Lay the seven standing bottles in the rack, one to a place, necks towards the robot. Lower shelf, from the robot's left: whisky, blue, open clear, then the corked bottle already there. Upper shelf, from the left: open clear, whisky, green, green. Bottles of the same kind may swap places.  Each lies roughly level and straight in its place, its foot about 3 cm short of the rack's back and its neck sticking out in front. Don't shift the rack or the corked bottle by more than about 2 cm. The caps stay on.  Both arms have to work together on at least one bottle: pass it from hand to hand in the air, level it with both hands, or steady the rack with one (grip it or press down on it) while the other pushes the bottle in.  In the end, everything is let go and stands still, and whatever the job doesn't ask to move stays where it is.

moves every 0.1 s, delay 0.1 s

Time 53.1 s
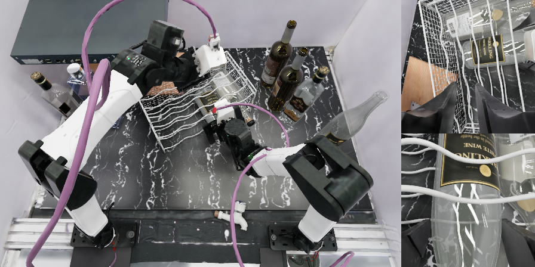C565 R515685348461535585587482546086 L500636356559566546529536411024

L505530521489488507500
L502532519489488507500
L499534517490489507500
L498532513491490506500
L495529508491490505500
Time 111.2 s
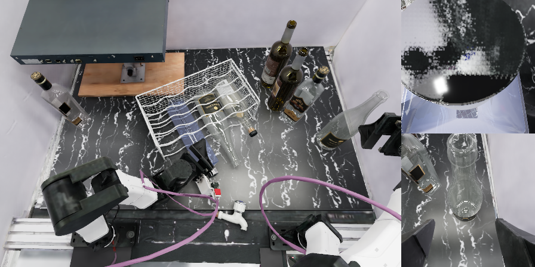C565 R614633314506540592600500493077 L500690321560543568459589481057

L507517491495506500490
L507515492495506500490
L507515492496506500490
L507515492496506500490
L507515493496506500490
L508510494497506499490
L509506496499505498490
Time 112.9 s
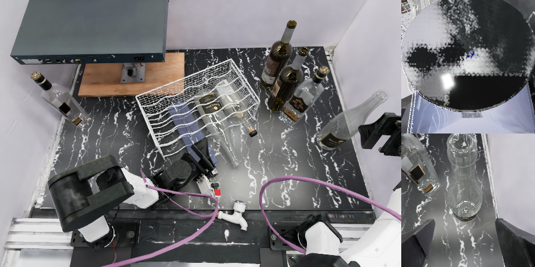C565 R614633314506540592600500493077 L501690321563540567460590484071

L502507496497502501500
L501507497497501501500
L500506497497501501500
L499506498
L499506498
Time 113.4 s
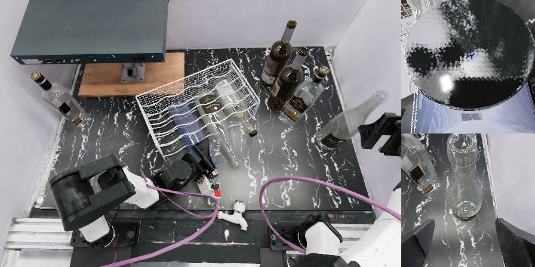C565 R614633314506540592600500493077 L502690321565540565460590484071

L498505499
L498505499
L498505499
L498504500
L498503500
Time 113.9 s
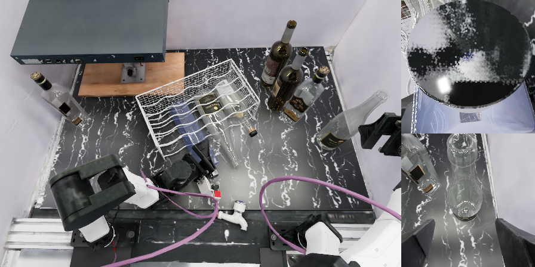C565 R614633314506540592600500493077 L502691320565541564460590483071

L498502500
L498501500
L498501500
L498502500
L498502500
L498501500
L499501500
L499502500
L498501500
L499501500
L498501499
L497501498
L496501497
L494501497499500502500
L491499495
L488498492
L483495490
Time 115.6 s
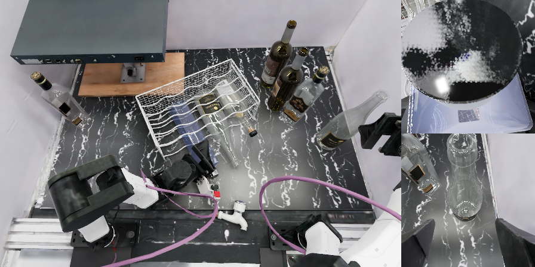C565 R614633314506540592600500493077 L501691319564543563458589481071

L481492488500500501500
L475487486
L469484485500498500500
L467477485500496497516
L469472488499493494516
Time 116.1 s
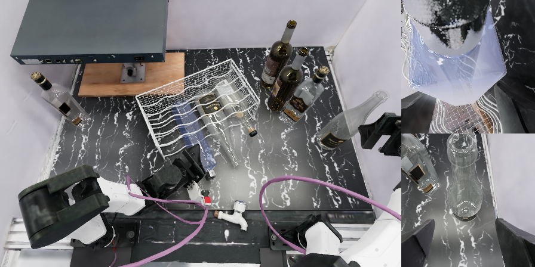C565 R614633314506540592600500493077 L493689314563545563456588480073

L475464493499488488512
L480461496499485484500
L483462498498482481500
L485462498498482479500
L486461500498481477500
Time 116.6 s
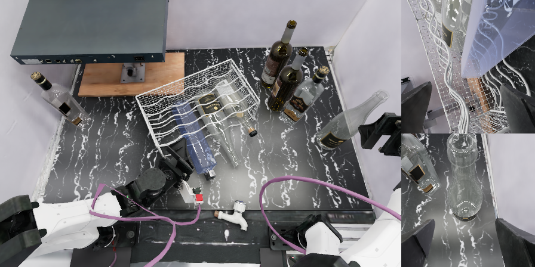C565 R614633314506540592600500493077 L485674312560536571474593475086

L487455503499480474500
L488451505500480473500
L488448506501480471500
L485450507501480471500
L483452508501480471500
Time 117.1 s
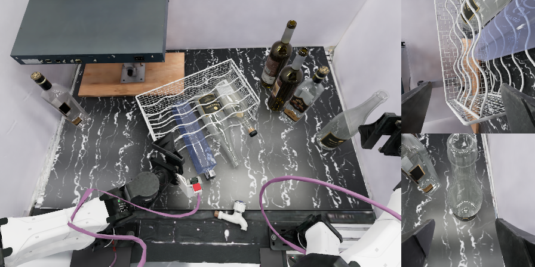C565 R614633314506540592600500493077 L480662313550525583503595469086

L481455509501480472500
L479456509502480472500
L476459510502480472500
L472462511502479472500
L468466513502478472500
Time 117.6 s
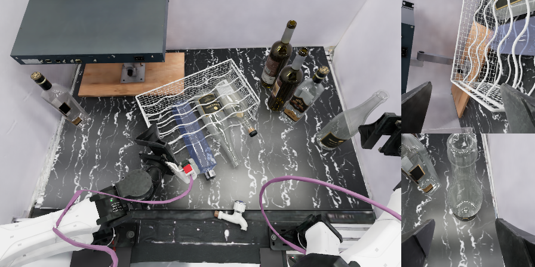C565 R614633314506540592600500493077 L474651316536515592534590472086

L465469514503478472500
L463474515503478472500
L462478515503478472500
L461480514504478473500
L461481513505478473500
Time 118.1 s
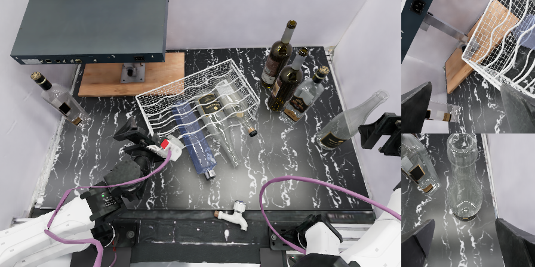C565 R614633314506540592600500493077 L460646323511510599564576486086

L461484513505478473500
L460486513506478473500
L461487513506478474500
L461489512507479474500
L462490512507479475500
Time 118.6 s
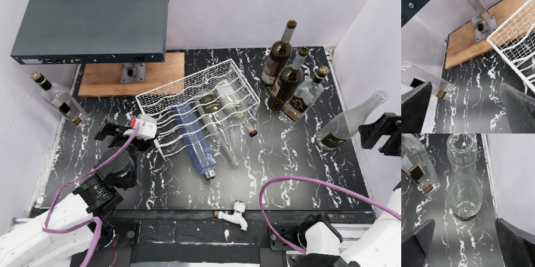C565 R614633314506540592600500493077 L445646328487510599580560504086

L462493512507479476500
L463495512507479477500
L463497512508479477500
L463498512508479477500
L463498512509479478500
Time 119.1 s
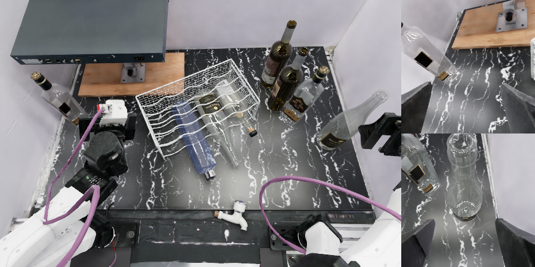C565 R614633314506540592600500493077 L429647332463513592587539529086

L462498513509479478500
L462500514510479479500
L461501515510479479500
L465501516510482481500
L475497515509487485500
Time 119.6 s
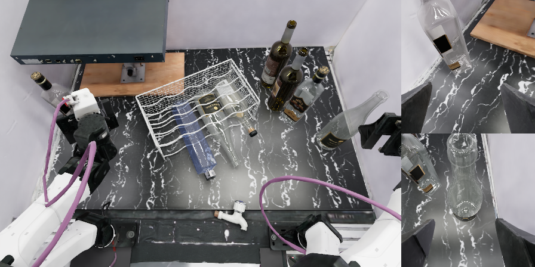C565 R614633314506540592600500493077 L412651336441521578581518556086

L481494515509491488500
L485493516509494491500
L485492516508494493500
L486492516507495494500
L489489515508496495500
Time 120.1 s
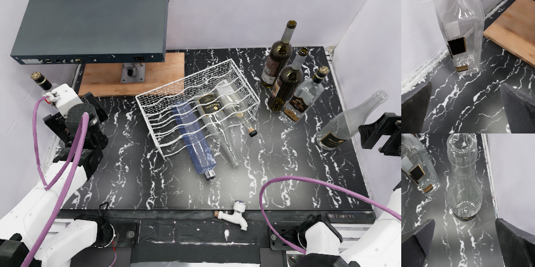C565 R614633314506540592600500493077 L402654339433527569573507568086

L493487514508498496500
L494488512507499498500
L494488512506499499500
L492487512505498500500
L491486513505498500500
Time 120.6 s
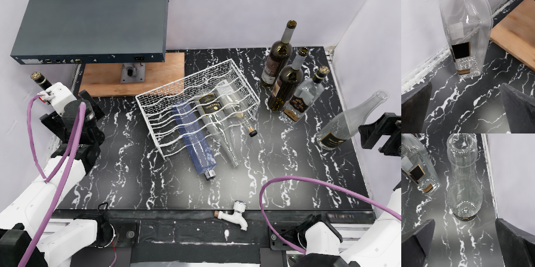C565 R614633314506540592600500493077 L399655341432528567571505570086

L493485512506499500500
L495486511506499500500
L498486510506500500500
L499486510506500500500
L499485510506500500500
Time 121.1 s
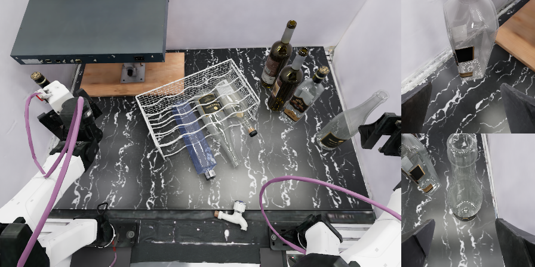C565 R614633314506540592600500493077 L397655341430529566570505572086

L499485510507500500500
L499486509506500500500
L499490506505501500500
L500493504503501500500
L500497502
